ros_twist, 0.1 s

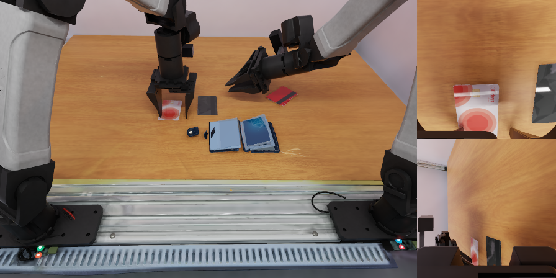R 363 -54 54, 40 78 -47, -3 -51 -86, 17. L 301 99 14, -1 -2 -100, -7 -100 2, 64. Camera -196 31 425, 70 -3 -71, -3 -100 2

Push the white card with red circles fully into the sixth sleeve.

right_twist: {linear: {x: 0.000, y: 0.000, z: 0.000}, angular: {x: 0.00, y: 0.00, z: 0.00}}
right_gripper: {position: 0.017}
left_twist: {linear: {x: 0.006, y: 0.003, z: -0.007}, angular: {x: -0.09, y: 0.04, z: 0.00}}
left_gripper: {position: 0.065}
